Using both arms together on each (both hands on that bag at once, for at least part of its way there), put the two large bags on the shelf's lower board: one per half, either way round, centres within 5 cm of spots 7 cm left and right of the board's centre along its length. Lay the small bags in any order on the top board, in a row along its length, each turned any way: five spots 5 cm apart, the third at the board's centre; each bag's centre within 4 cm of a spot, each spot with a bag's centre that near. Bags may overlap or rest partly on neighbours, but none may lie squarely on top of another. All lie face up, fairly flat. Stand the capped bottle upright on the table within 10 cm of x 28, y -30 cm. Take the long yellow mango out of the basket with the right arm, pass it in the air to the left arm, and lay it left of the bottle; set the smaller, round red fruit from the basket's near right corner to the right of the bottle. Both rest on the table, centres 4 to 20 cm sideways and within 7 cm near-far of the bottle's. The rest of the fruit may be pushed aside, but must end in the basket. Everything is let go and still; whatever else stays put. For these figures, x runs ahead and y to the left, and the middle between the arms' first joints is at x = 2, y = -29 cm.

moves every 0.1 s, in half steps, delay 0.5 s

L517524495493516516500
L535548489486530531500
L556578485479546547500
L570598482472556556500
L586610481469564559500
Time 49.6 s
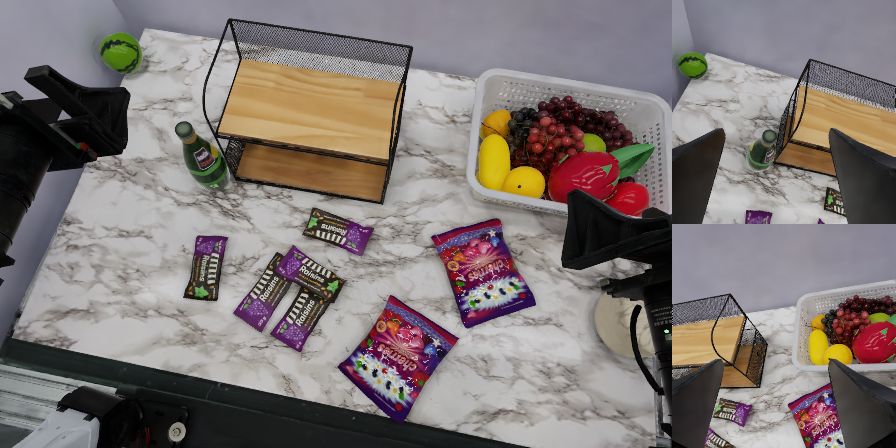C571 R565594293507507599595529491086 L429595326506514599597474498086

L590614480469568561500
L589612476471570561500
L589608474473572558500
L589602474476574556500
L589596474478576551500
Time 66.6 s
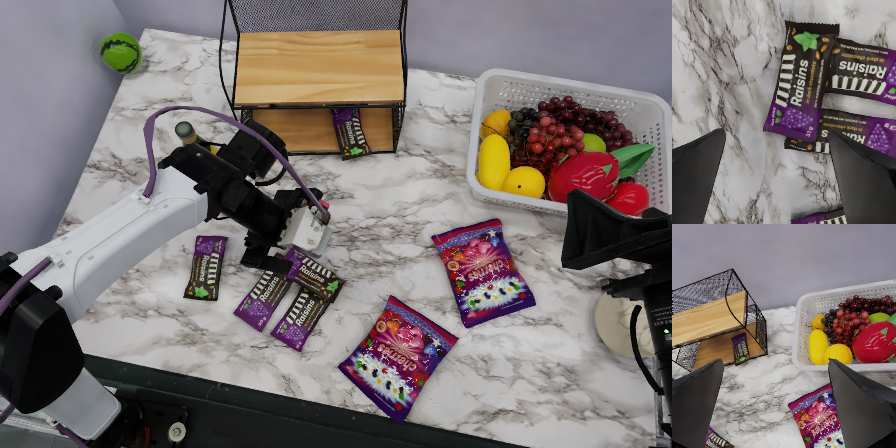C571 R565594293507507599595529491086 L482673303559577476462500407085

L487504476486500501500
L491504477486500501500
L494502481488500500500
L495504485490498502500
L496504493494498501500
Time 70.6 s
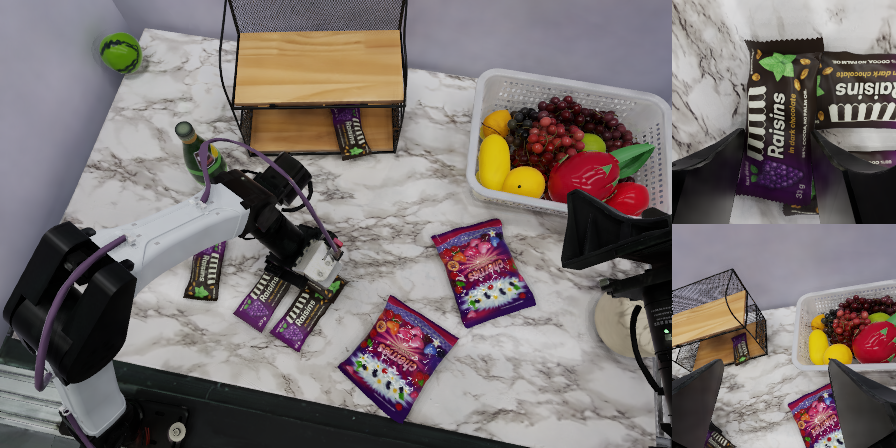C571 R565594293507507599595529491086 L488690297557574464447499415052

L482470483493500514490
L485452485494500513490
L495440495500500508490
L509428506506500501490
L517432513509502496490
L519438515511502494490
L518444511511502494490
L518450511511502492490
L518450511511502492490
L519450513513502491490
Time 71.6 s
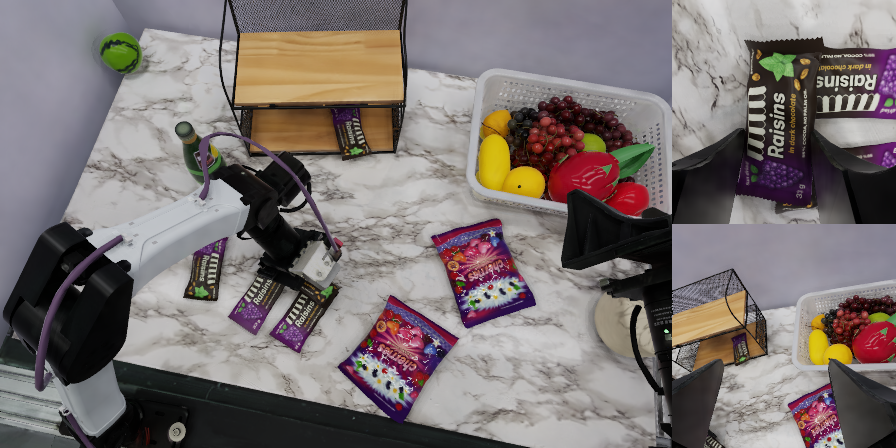C571 R565594293507507599595529491086 L485688294551576460447490416052

L518454511511502492490
L514464507509500494490
L505484505
L500502500
L498510498
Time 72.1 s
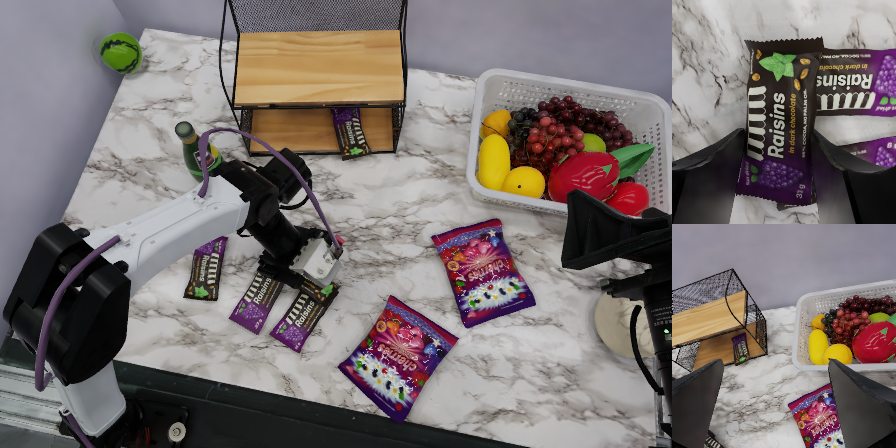C571 R565594293507507599595529491086 L485686295551576460447490416052

L498510500
L498508498
L498508500
L498508498
L498508498
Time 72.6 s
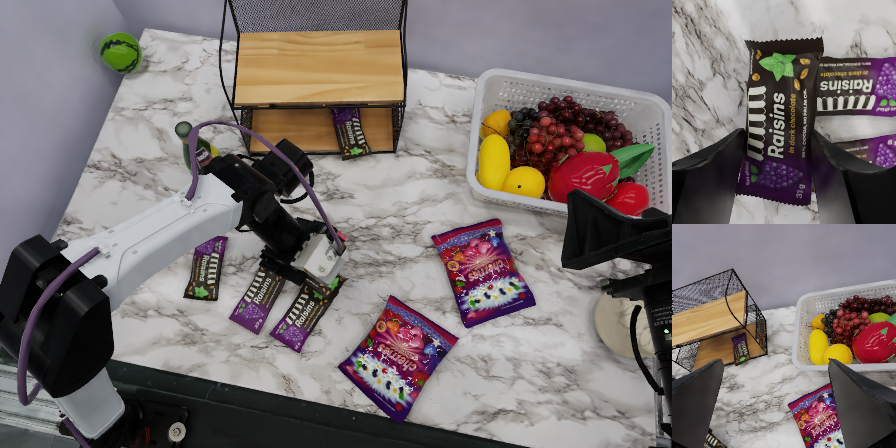C571 R565594293507507599595529491086 L488679296553576463447497416052

L498508500
L498508498
L498508498
L493496518501476504490
L489484535504452507490
L472462546508430509490
L466432556516418507490
L460408565523408504490
L455404572525404501490
L450414569523402504490
L446424568521400504490
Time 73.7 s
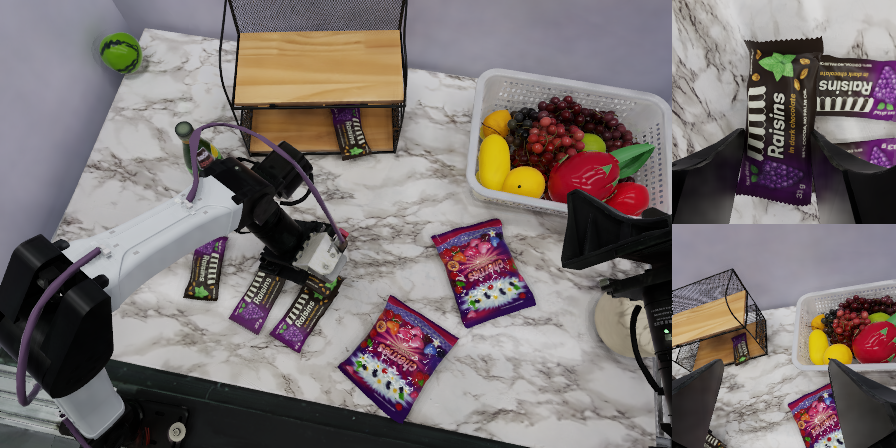C571 R565594293507507599595529491086 L486681296553578467456492411052

L444426568522400506490
L442422567522398506490
L442418567524398506490
L442412567525398505490
L444400566529400504490
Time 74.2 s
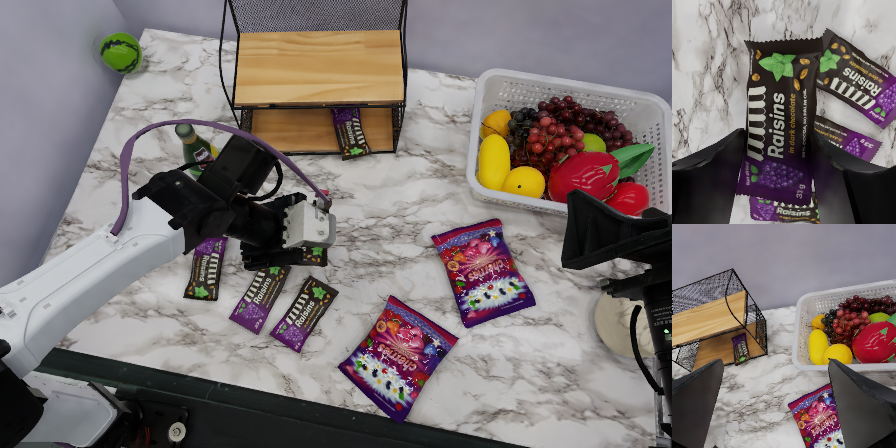C571 R565594293507507599595529491086 L478667303556583503505501400052

L441392563531400504490
L449390561531408504490
L455392560529414504490
L470406587525428503490
L483432611519438504490
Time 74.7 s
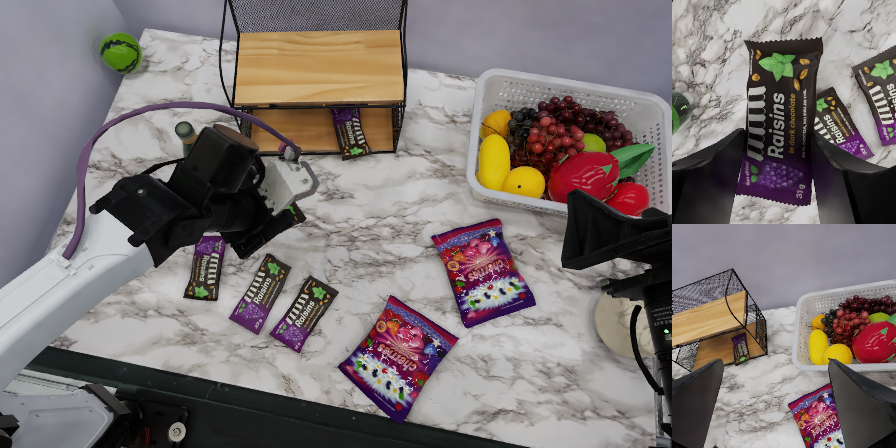C571 R565594293507507599595529491086 L468658312536586537557511419052

L488468627511456506490
L487490629505468507490
L483496632505478507490
L490490636507484505490
L501486630513488502490
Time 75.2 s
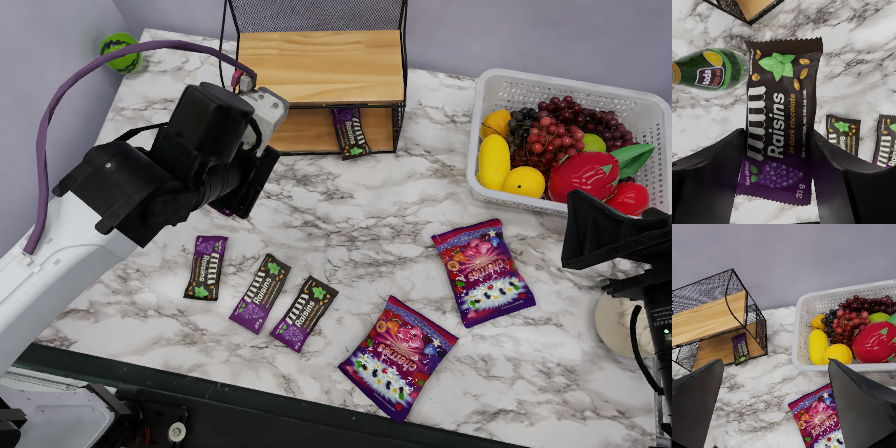C571 R565594293507507599595529491086 L462639323511579561587521456052

L505488619516492499490
L499500586514496499490
L494508560511498502490
L487518535505498505490
L488520531505498503490
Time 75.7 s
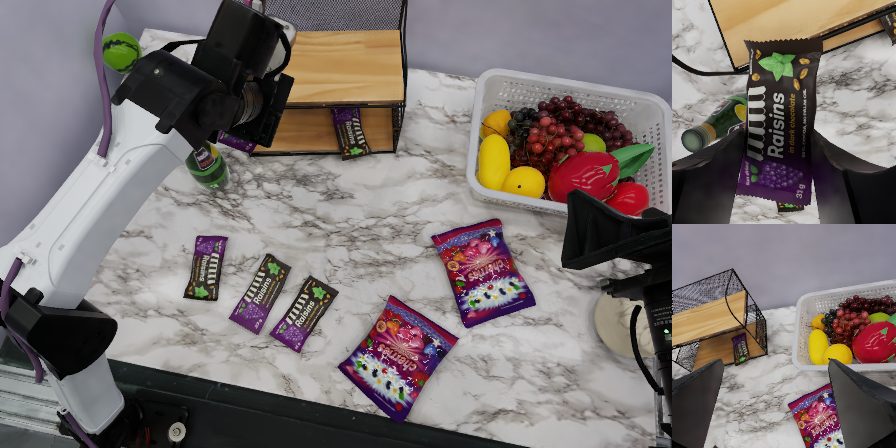C571 R565594293507507599595529491086 L465638348501578563593523471052

L489512527507500503490
L489506525507500503490
L489496527511500502515
L491482528512498500515
L489482529512498500514
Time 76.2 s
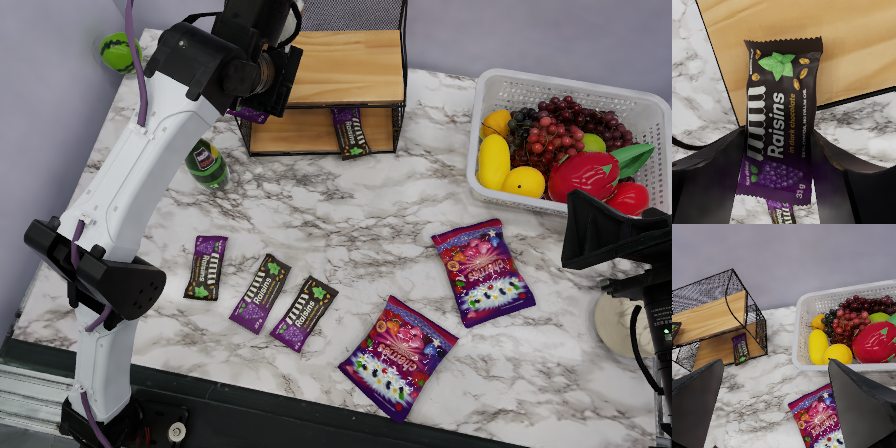C571 R565594293507507599595529491086 L467642360500577564594523474052

L489480527512498500500
L491482524512498500500
L494484520510498500500
L496486511508498500500
L497492505
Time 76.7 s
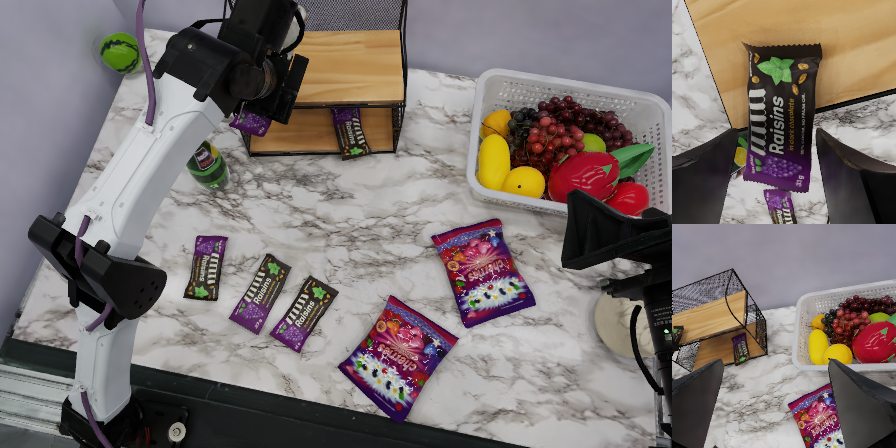C571 R565594293507507599595529491086 L467646360499578562593524473065

L498494500
L497496496
L499498494
L499500494
L499500494
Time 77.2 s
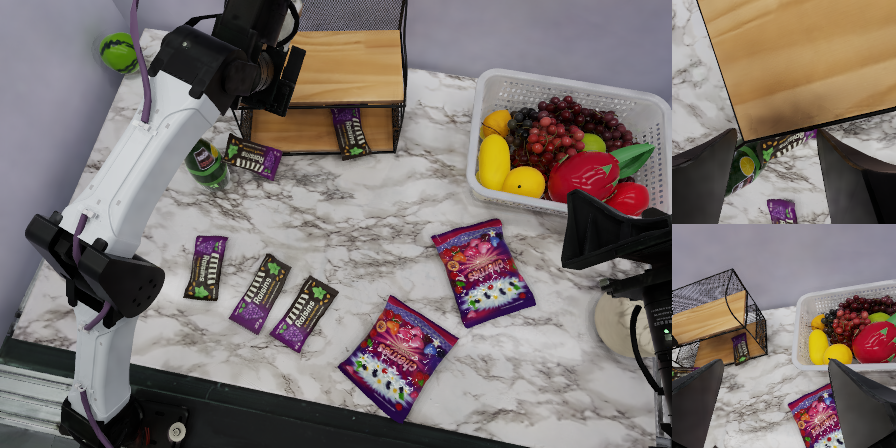C571 R565594293507507599595529491086 L466644363499575566594524474066

L499498494
L501494496
L501490496
L501492496
L501492496
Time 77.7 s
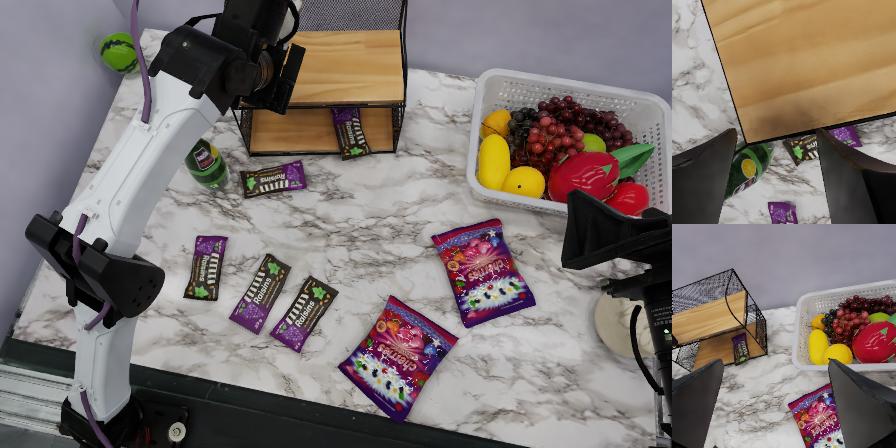C571 R565594293507507599595529491086 L466644364498574567594525475066

L501492496
L502494498
hold
hold
hold
hold
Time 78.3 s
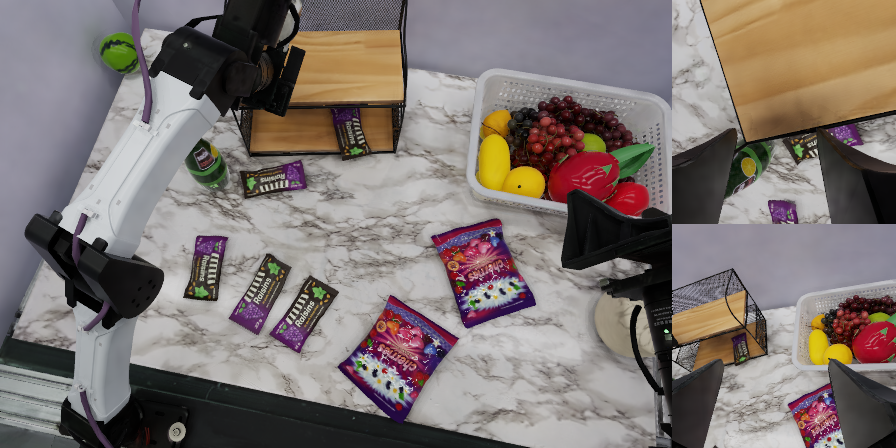C571 R565594293507507599595529491086 L465644363498575567593525475066

L503474495502498498500
L507448493505496495500
L507432464507496495500
L504452440503492495500
L505504383490496502500
L516498354495498497500
L522498343504504487519
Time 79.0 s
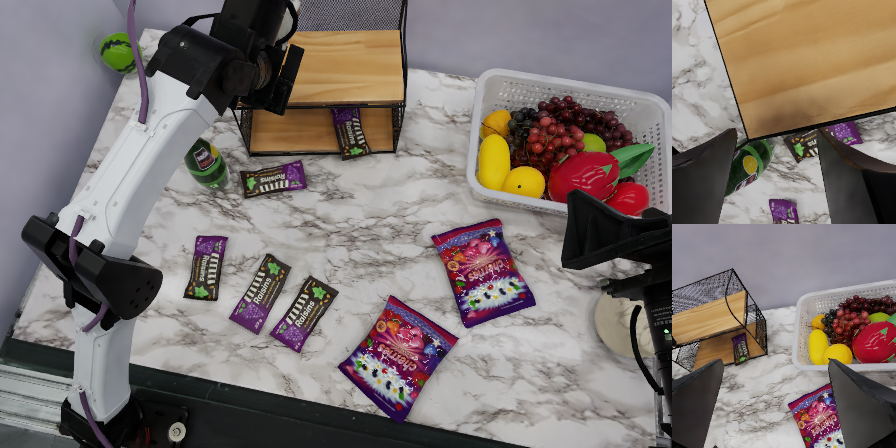C571 R565594293507507599595529491086 L465641363498574568594525475066

L528494356512504477519
L522534375511506473514
L521572388505506475500
L518608395499506476500
L521618398497508474500
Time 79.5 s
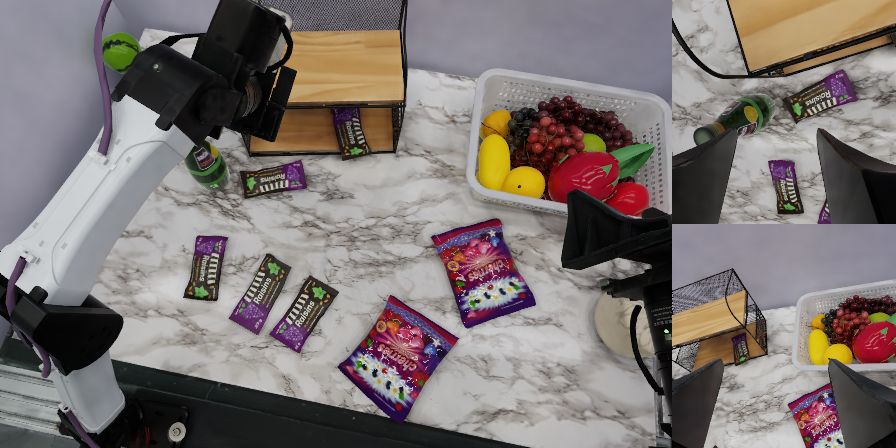C571 R565594293507507599595529491086 L464636343497576565593525475068

L523616398497510472500
L524610397496510470500
L522606396497512472500
L516608395493512475500
L511596410492510481500
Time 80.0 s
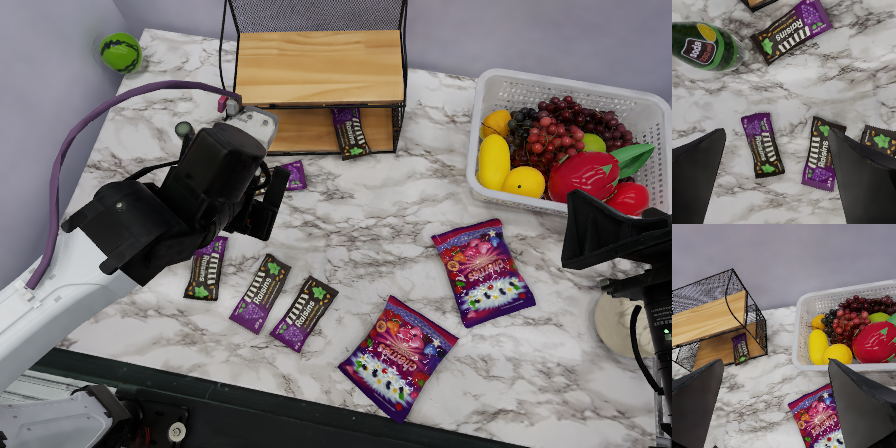C571 R565594293507507599595529491086 L462646313508575566594517469085

L510580427491510487500
L517546460496506491500
L519524482496502493500
L520510496497500495500
L516508499
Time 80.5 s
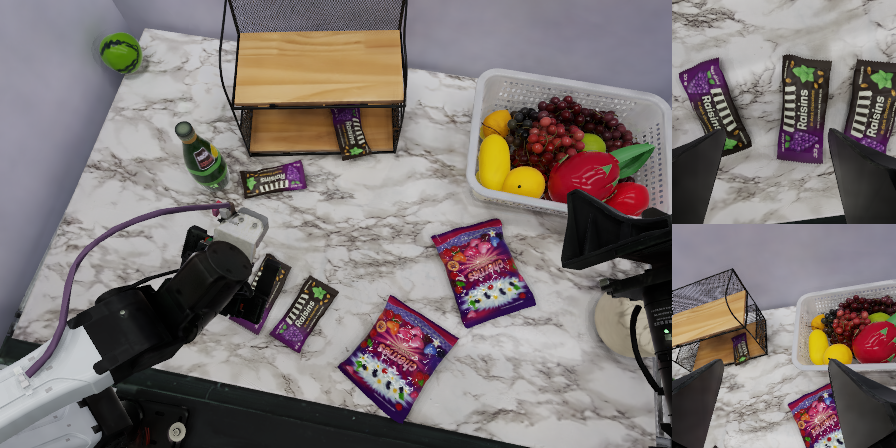C571 R565594293507507599595529491086 L459669290520576561592507461085

L512510498
L511510496
L509512496
L507510496
L504508497
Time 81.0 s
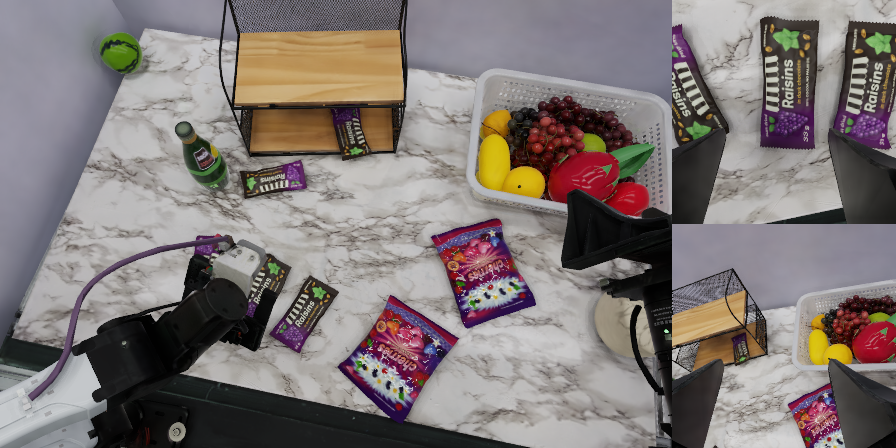C571 R565594293507507599595529491086 L459675283525576560591502458085

hold
hold
hold
hold
hold
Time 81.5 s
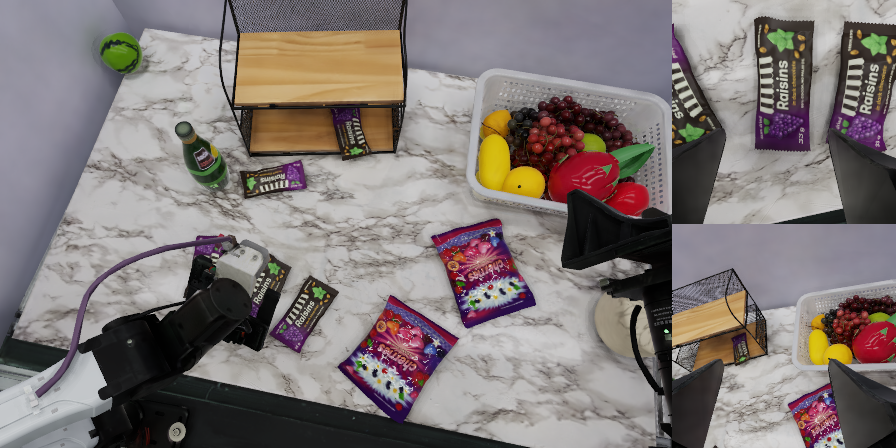C571 R565594293507507599595529491086 L460676283526577559591501458085

L523508524505504495500
L544516546508506490500
L546536558506506491500
L539546562505504495500
L520546547505502497500
L508546529504502501500
L496534513
L484530501
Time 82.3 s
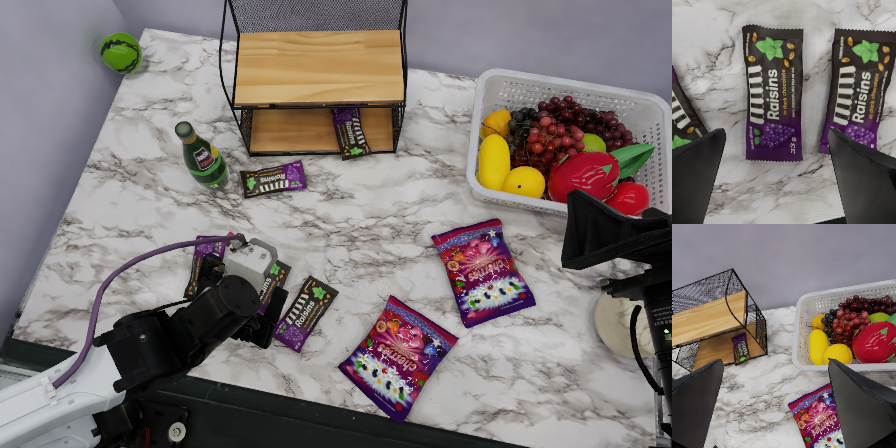C571 R565594293507507599595529491086 L464679285528577558590500457085

L474528493
L467532486501502504500
L469526488499502506500
L469526486496500509500
L469526486492500512460
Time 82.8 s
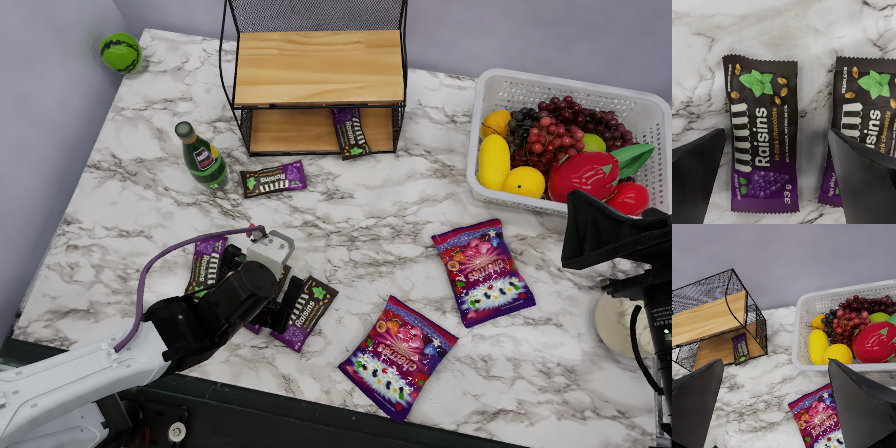C571 R565594293507507599595529491086 L468688290529576558590499456085

L468526484492500512460
L468526484492500512460
L470526483492500512467
L470526483492500512467
L473524485492500510467
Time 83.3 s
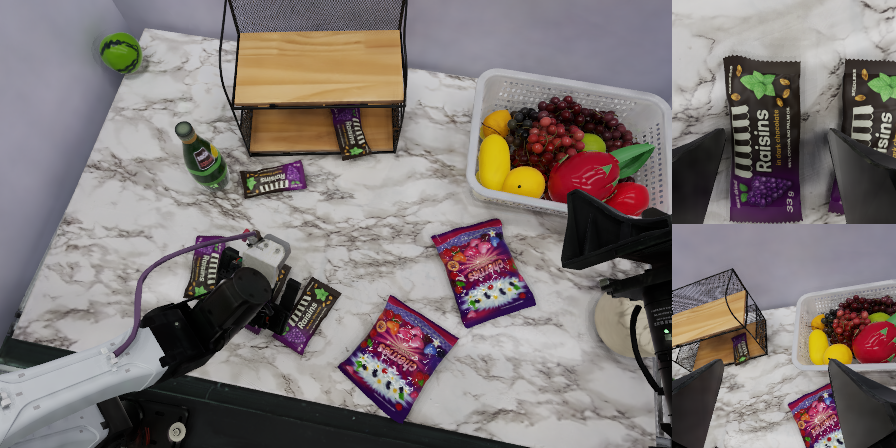C571 R565594293507507599595529491086 L468689290532573561590498456079

L473526485492500512490
L473526485492500512490
L466514480489500514490
L461504477485500519490
L466484480485500519490
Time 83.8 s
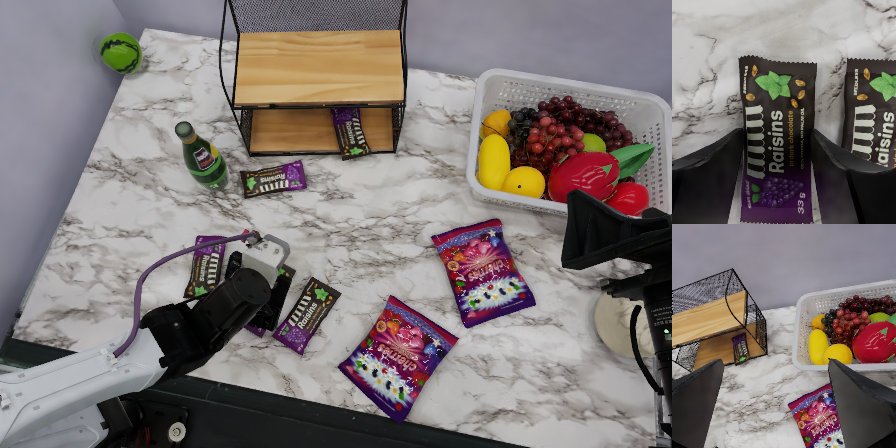C571 R565594293507507599595529491086 L467689290531573561590498456054

L473464489489500514490
L490448502495500507490
L509430516504500497490
L517434523509500492490
L517448523509500492490
L510462518507500495490
L510468518507498496490
L512466520509498494490
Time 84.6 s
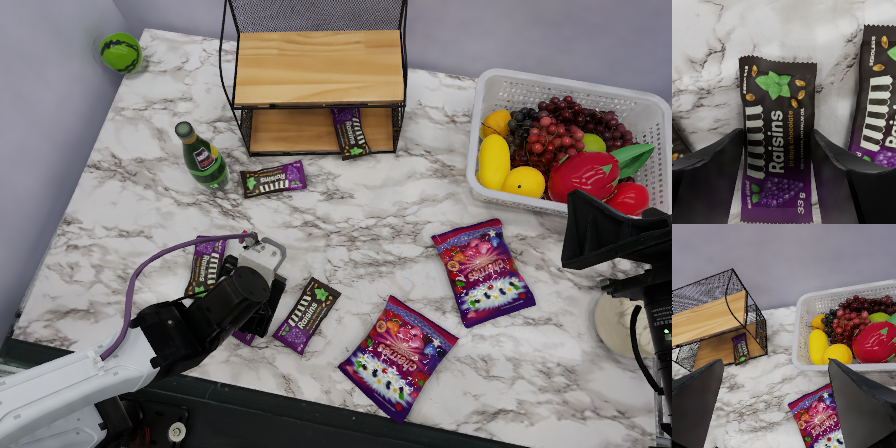C571 R565594293507507599595529491086 L463688287526580555590502455054

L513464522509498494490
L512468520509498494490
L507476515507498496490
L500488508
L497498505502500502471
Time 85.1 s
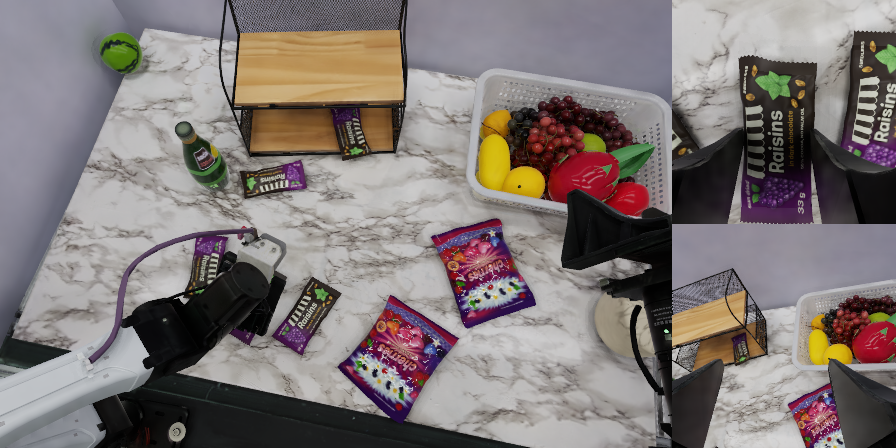C571 R565594293507507599595529491086 L464685287526580555589501455054

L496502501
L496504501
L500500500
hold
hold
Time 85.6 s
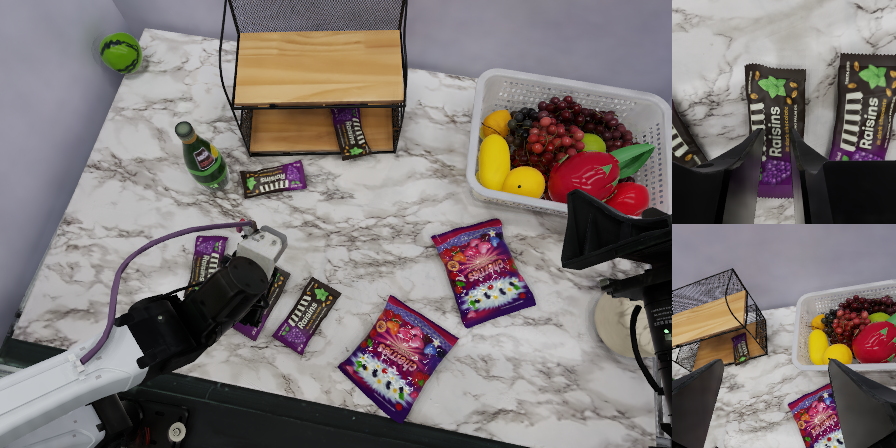C571 R565594293507507599595529491086 L466680289528577558590500456021

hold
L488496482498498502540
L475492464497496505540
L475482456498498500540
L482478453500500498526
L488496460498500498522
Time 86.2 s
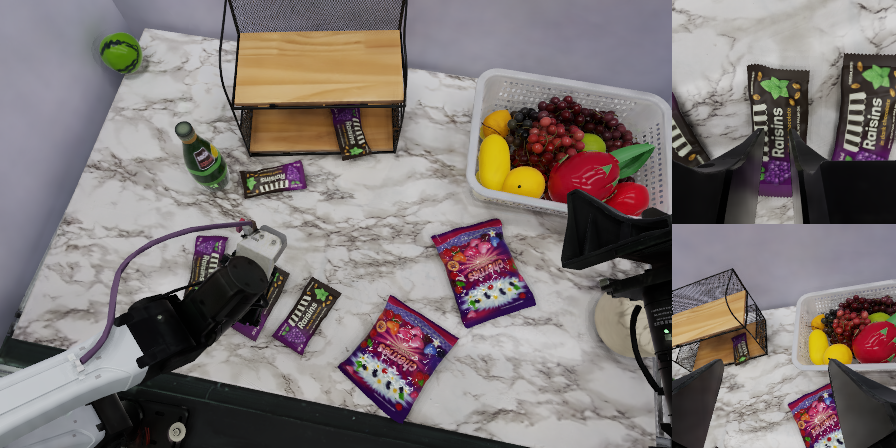C571 R565594293507507599595529491086 L465680290528577558590501456020

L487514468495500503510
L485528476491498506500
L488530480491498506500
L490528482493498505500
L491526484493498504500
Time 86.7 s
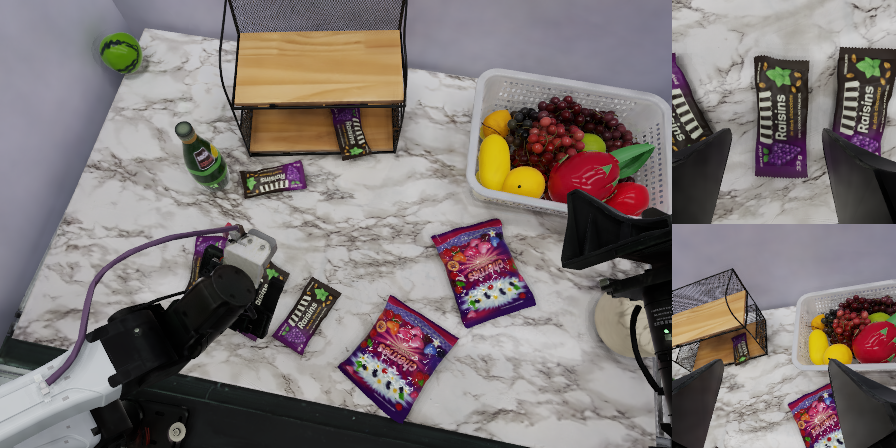C571 R565594293507507599595529491086 L463674287530574561590500456080

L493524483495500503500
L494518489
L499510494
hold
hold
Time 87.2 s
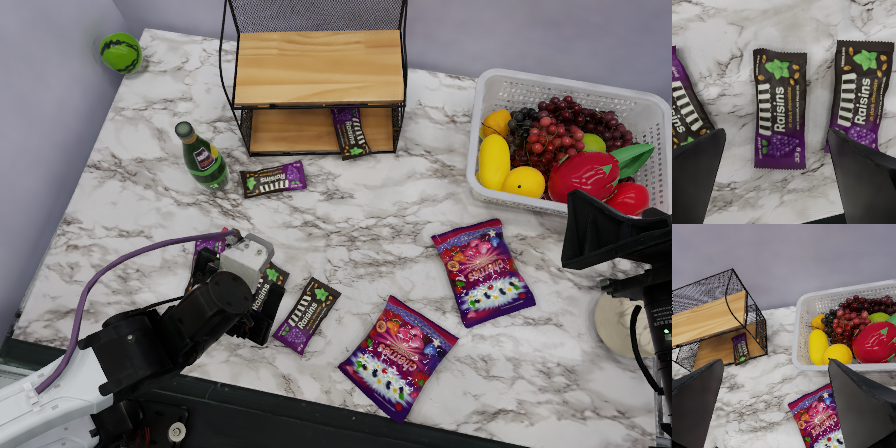C571 R565594293507507599595529491086 L463674285529575560590500456085

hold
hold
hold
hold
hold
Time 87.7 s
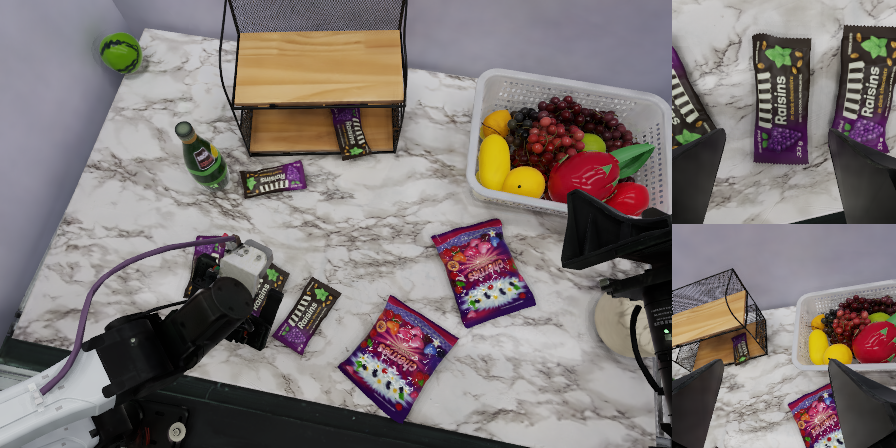C571 R565594293507507599595529491086 L461677283528576558590501456085

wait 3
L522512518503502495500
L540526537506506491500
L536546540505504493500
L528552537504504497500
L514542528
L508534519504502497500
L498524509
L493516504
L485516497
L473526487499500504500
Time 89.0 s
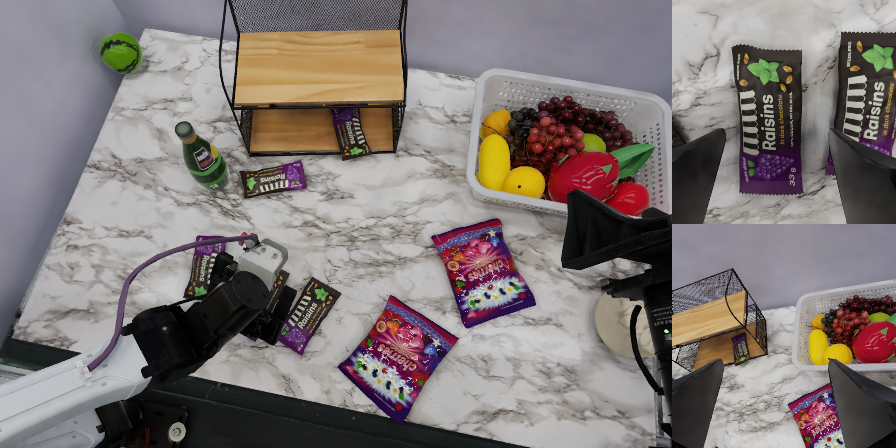C571 R565594293507507599595529491086 L466686286529577557589500455085

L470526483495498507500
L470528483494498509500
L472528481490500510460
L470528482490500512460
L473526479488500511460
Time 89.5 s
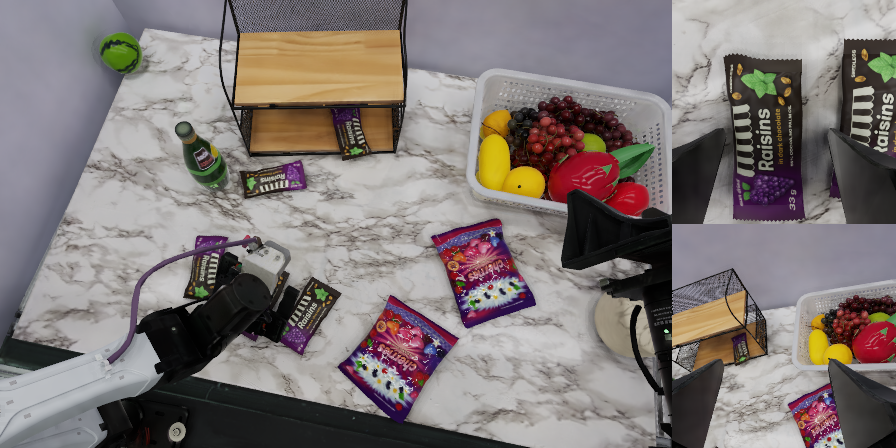C571 R565594293507507599595529491086 L467689287532574559589499454085

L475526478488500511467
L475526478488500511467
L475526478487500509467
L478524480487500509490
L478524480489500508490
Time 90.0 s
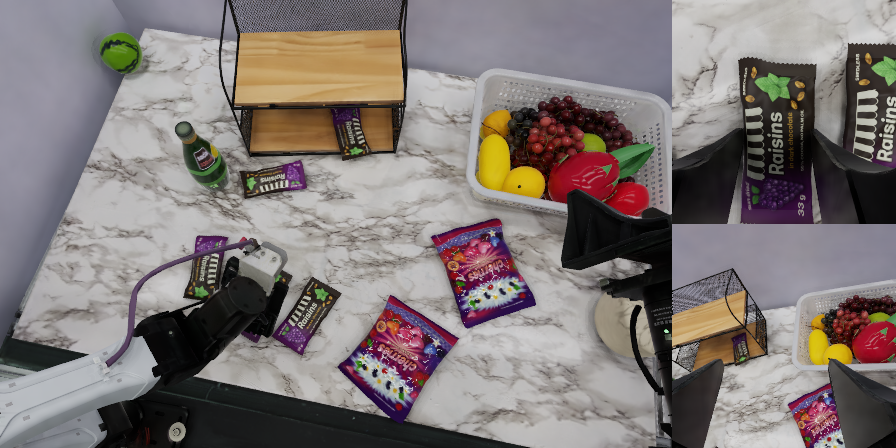C571 R565594293507507599595529491086 L466689288532572562589500454054

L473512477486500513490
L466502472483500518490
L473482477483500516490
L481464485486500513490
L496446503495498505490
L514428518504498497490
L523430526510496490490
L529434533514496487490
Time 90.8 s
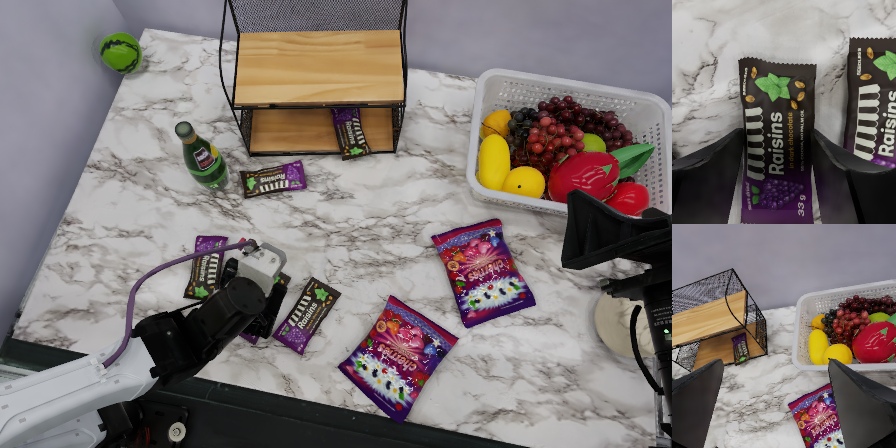C571 R565594293507507599595529491086 L465689287531574560589500454054

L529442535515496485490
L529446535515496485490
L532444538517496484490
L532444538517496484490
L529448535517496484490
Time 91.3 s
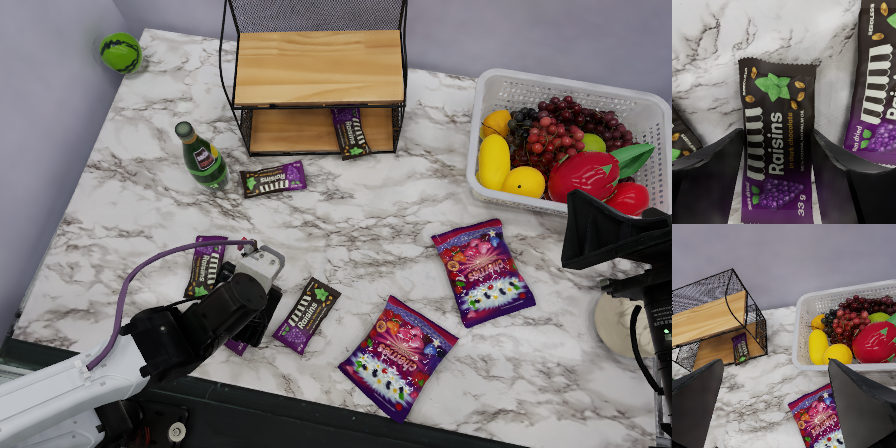C571 R565594293507507599595529491086 L461688282525582551588503452054

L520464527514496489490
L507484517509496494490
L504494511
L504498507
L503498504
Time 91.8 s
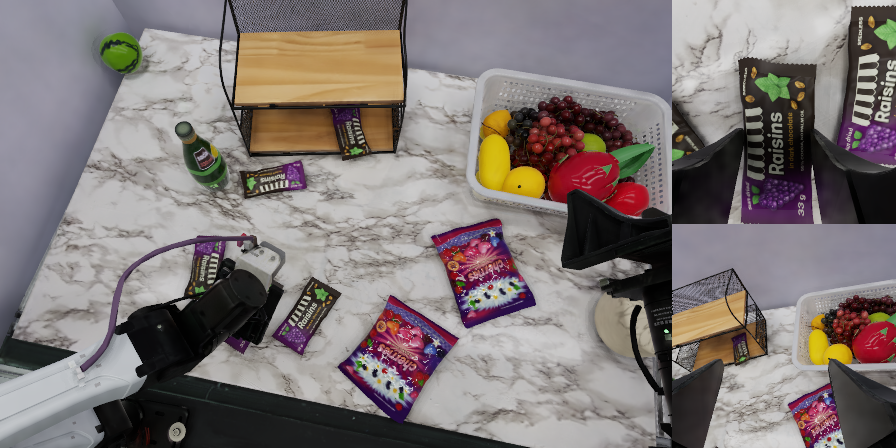C571 R565594293507507599595529491086 L463684284527580553588501452054

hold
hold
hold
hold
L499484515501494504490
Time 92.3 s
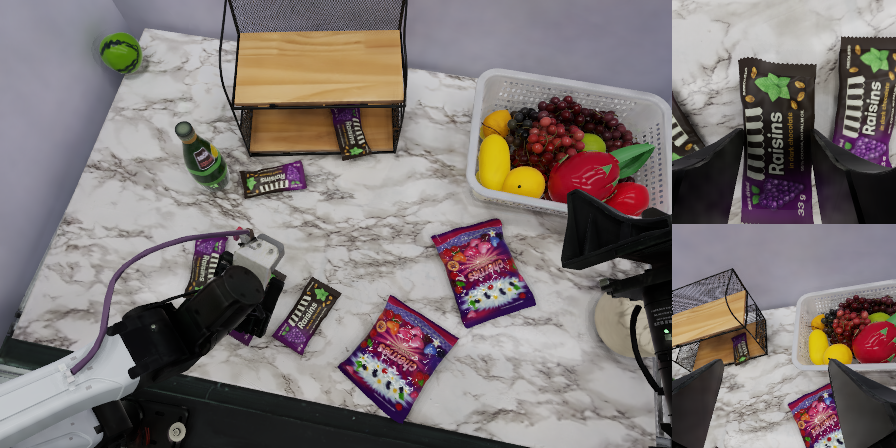C571 R565594293507507599595529491086 L464681287529577557589501454054

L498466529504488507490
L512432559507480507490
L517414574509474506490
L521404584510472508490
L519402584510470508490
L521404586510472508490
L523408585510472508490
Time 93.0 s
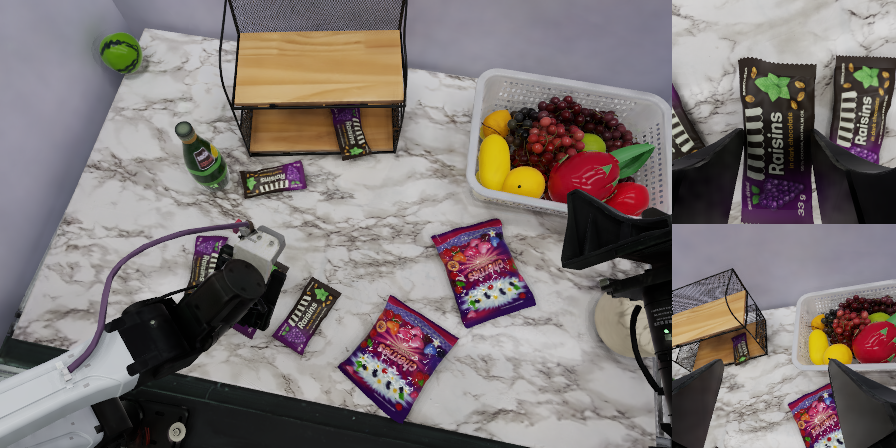C571 R565594293507507599595529491086 L467675290529574561590500457054

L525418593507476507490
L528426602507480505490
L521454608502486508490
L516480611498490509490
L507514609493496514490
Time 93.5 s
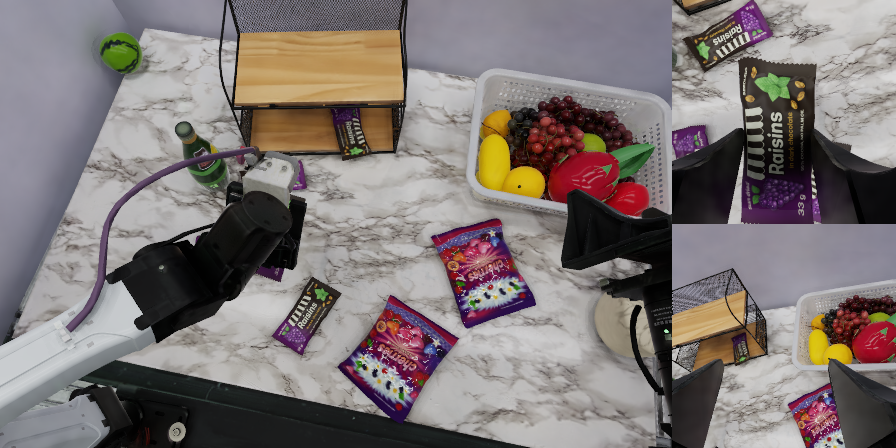C571 R565594293507507599595529491086 L477650310521564574596499472054

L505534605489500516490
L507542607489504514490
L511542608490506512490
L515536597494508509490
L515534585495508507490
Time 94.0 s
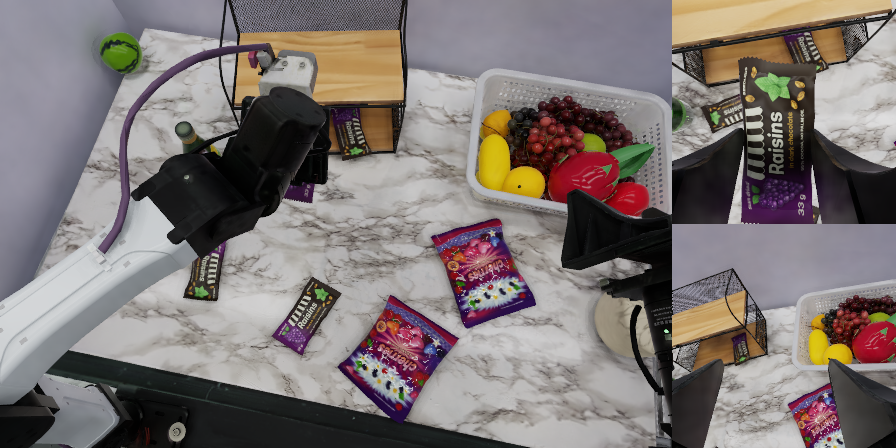C571 R565594293507507599595529491086 L485633334514556582599496486054

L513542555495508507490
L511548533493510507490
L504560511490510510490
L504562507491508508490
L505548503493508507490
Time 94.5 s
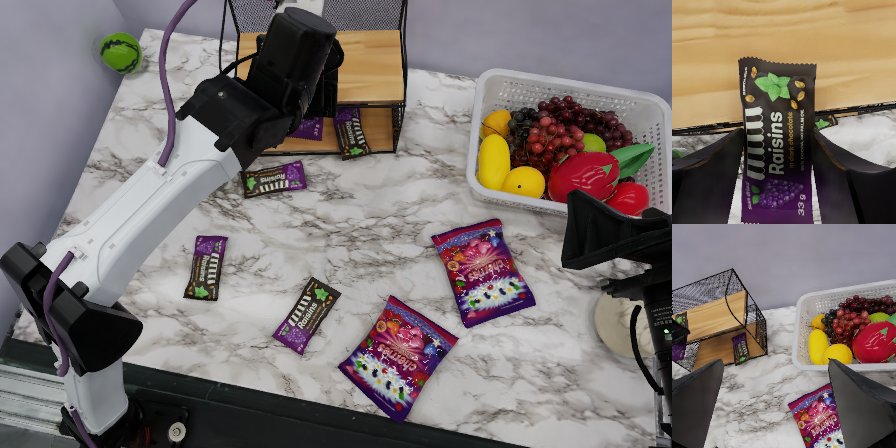C571 R565594293507507599595529491086 L487635359509556583600497490054

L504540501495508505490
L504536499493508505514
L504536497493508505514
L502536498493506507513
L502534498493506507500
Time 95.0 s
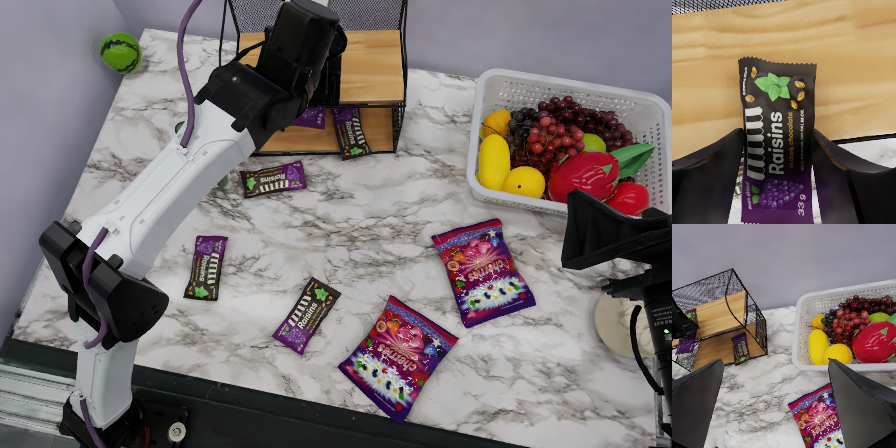C571 R565594293507507599595529491086 L488641366509557582599498490054

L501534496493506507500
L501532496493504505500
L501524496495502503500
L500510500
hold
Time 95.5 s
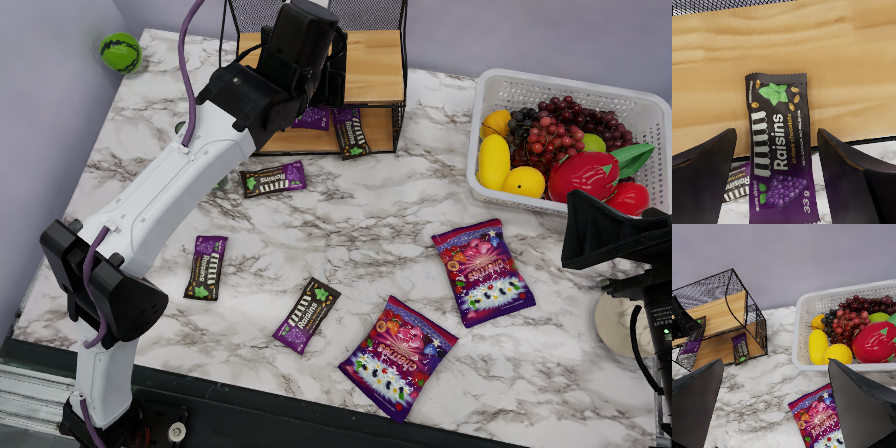C571 R565594293507507599595529491086 L488641366510557582599498489067

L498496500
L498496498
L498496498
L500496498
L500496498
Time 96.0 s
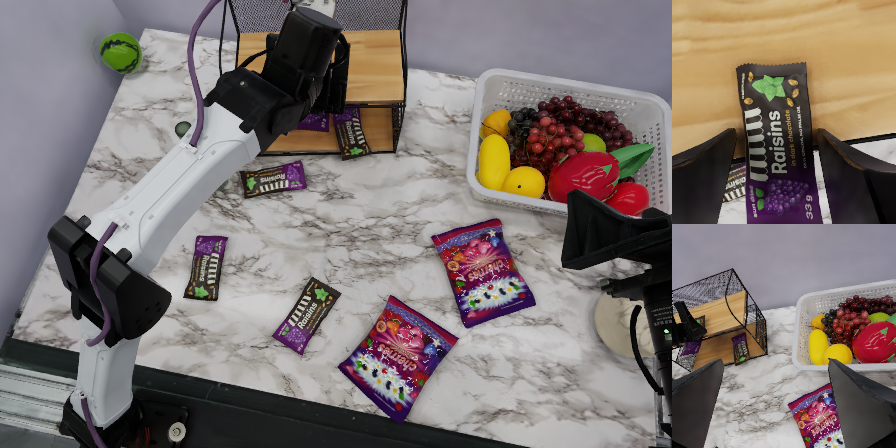C571 R565594293507507599595529491086 L488646366510559580599500487067

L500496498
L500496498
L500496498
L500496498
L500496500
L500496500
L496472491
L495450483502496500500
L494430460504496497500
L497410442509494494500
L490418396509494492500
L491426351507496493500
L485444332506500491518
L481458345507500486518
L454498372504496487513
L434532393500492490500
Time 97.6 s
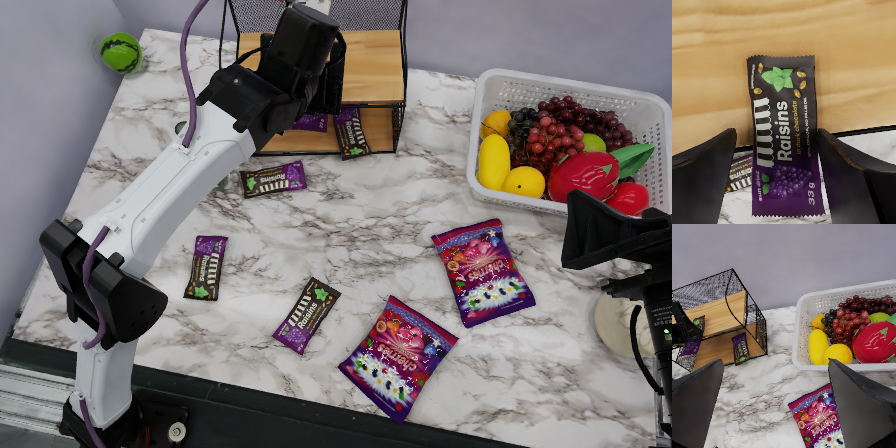C571 R565594293507507599595529491086 L486643362508561579599502489067

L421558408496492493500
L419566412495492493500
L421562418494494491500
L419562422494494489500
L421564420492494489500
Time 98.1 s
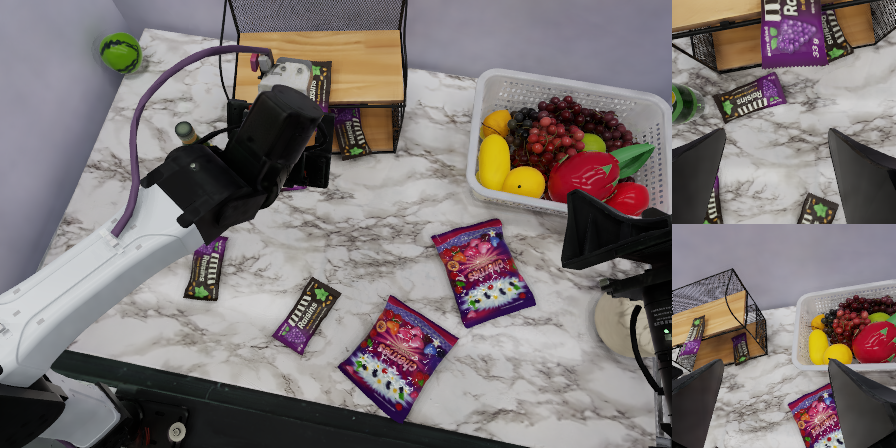C571 R565594293507507599595529491086 L478642331509564576599502487085

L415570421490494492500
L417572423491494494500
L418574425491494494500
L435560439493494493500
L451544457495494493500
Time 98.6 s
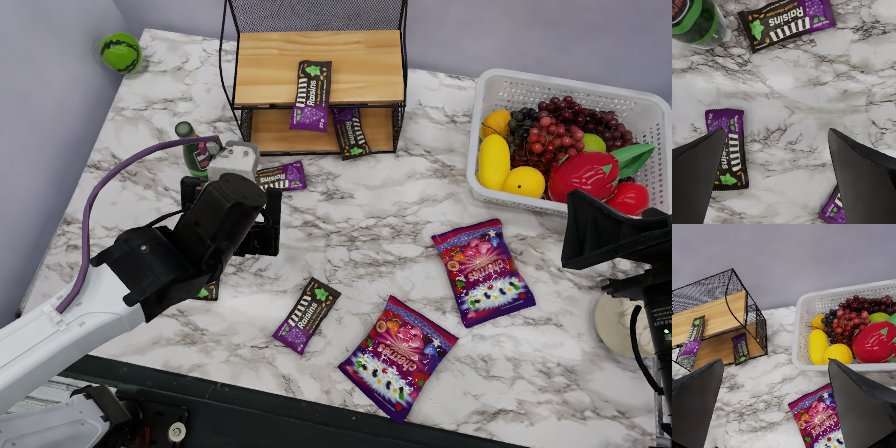C571 R565594293507507599595529491086 L459659310505571570599504490085

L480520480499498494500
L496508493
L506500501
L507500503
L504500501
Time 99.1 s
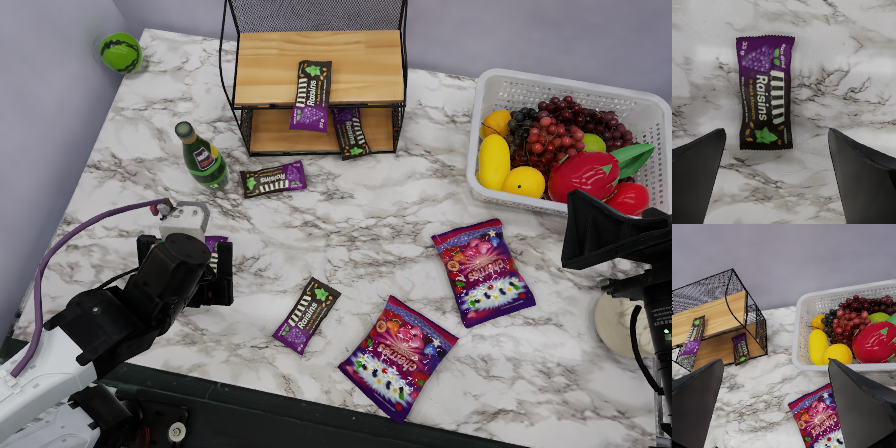C571 R565594293507507599595529491086 L440674294501577564600503494085

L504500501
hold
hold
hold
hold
